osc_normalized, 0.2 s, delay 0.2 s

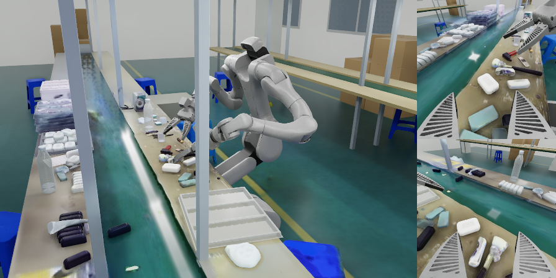R 241 -127 146, 67 39 -62, 54 -84 5, 119. L 257 120 131, 31 -75 -59, -93 -38 0, 119. Base. Camera 795 1682 812, -36 -87 -34, -92 39 0

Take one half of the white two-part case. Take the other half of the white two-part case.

[-0.025, 0.197, -0.165, -0.057, 0.143, 0.195, -0.98, 0.056, -0.098, -0.108, 0.105, 0.007, -0.322, -0.98, 0.000, 0.000, 0.000]
